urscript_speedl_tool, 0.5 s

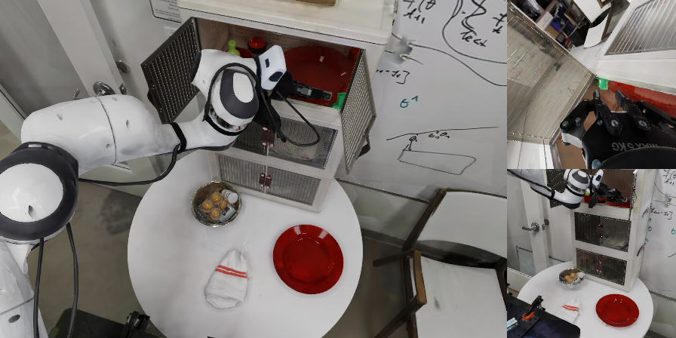R 180 604 621, 89 42 19, -40 51 76, 40. Camera 1224, 0 84 54, 100 0 0

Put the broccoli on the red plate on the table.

speedl(in_tool([-0.010, 0.000, 0.083, 0.03, 0.08, 0.04]), a=5)
rq_move(139)
